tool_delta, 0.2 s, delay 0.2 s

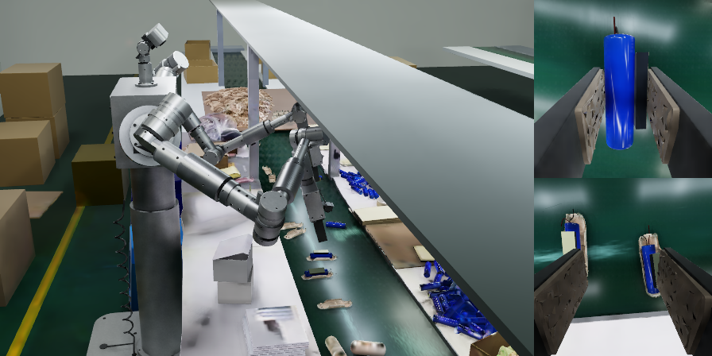R 156 722 1510, 26 97 1, 5 0 -100, 43. L 192 793 2185, 23 97 9, 34 0 -94, 25. Camera 842, 0 34 94, 100 0 0

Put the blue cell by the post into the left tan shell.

R502500500500500500499 L502500494500500500495
